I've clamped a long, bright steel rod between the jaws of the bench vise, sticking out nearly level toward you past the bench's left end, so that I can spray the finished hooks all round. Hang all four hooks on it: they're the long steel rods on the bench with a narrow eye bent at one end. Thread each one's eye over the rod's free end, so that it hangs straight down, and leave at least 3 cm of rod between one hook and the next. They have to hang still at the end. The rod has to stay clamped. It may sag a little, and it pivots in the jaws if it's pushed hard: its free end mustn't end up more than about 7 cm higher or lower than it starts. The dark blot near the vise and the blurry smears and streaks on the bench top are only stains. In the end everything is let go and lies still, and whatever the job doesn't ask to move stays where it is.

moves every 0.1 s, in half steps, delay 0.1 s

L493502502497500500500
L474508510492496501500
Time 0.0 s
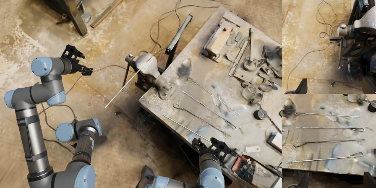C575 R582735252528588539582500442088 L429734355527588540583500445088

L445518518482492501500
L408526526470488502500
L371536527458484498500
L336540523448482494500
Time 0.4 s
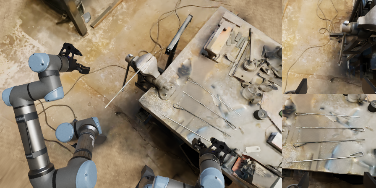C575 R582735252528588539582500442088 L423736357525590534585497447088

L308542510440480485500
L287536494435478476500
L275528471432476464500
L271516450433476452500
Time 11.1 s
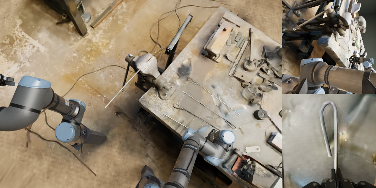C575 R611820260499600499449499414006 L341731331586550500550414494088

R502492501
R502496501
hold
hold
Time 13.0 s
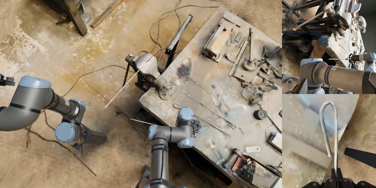C575 R564809272508598480474483405006 L341731331586550500550414494088

R485498496
R494498498
hold
hold
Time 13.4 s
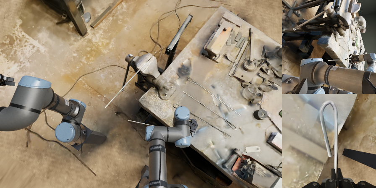C575 R561808272510597479476482405006 L341731331586550500550414494088

R498502499
R490506500495498493495
R477510500488496486495
R464514500480492474495
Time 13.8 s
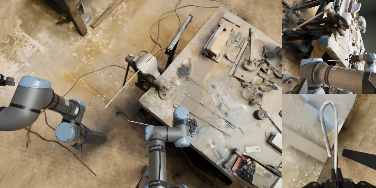C575 R561808272511597478476481405006 L341731331586550500550414494088

R449516503473488460495
R437512509471482446495
R425504517471474434495
R414494528477466420495
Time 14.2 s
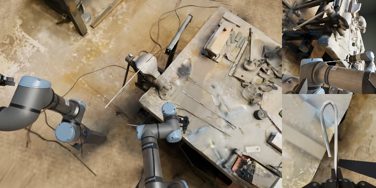C575 R555810272526591469477475406006 L341731331586550500550414494088

R399480543484454411495
R383466560496444402495
R359452577509432399495
R331440593523420401495
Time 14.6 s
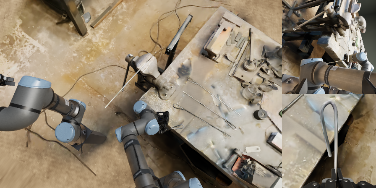C575 R544808276561573469484474405006 L341731331586550500550414494088

R298432602535408405495
R264428603545398415495
R308444577536418439495
R284448568538414449495
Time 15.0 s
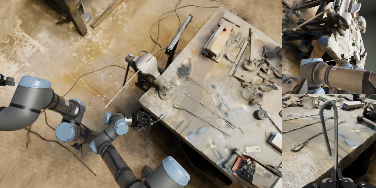C575 R522800287591542504511486402006 L341731331586550500550414494088

R264452552540410460495
R235456540541402464495
R285468526531422474495
R279474508529422480495
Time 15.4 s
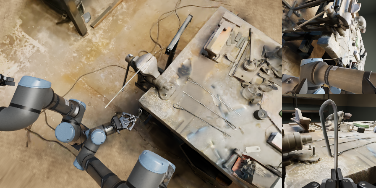C575 R495794295588520543545497411006 L341731331586550500550414494088

R284480494527426486495
R289486482524428489495
R311490477520436491495
R355494476515450494495
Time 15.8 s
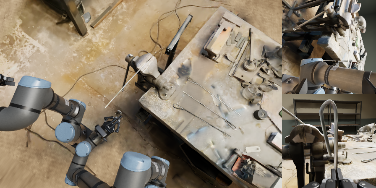C575 R469791295571508570571502429006 L341731331586550500550414494088

R404498482508468496495
R445500489504482498495
R471502495503490500495
R487502497
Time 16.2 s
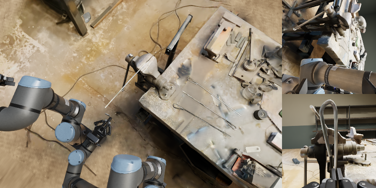C575 R455791293558503581581504442006 L341731331586550500550414494088

R494502501
hold
hold
hold
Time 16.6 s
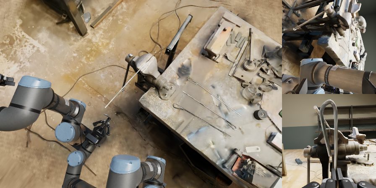C575 R453791292556502583583504444006 L341731331586550500550414494088

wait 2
R497492508498504499495
R490486513
R487484513
R485480519500506500495
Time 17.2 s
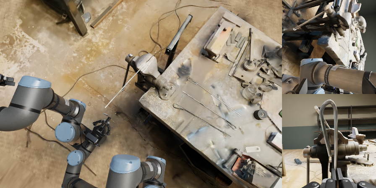C575 R453790293557502582582504443006 L341731331586550500550414494088

R485480522
R486478527
R488480528500506500495
R491482531
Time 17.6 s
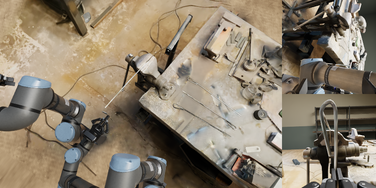C575 R451788296559502581581504441006 L341731331586550500550414494088

R496486530
R500490528
R506494525
R508498522
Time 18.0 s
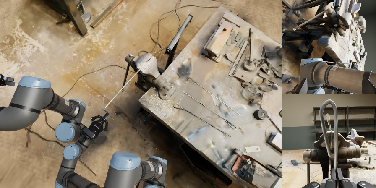C575 R451786299560502580580504440006 L341731331586550500550414494088

R512500520
R512500520
R513502518
R513502518
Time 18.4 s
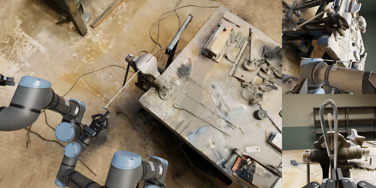C575 R452786302560502580580503440006 L341731331586550500550414494088

R512502517
R517502521
R518502525
R523502529
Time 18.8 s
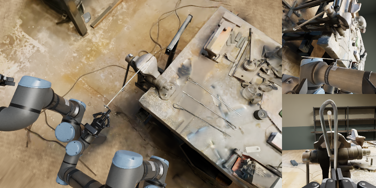C575 R454787304560502580580503440006 L341731331586550500550414494088

R523502532502502501495
R525502533
R525502533
R524504534
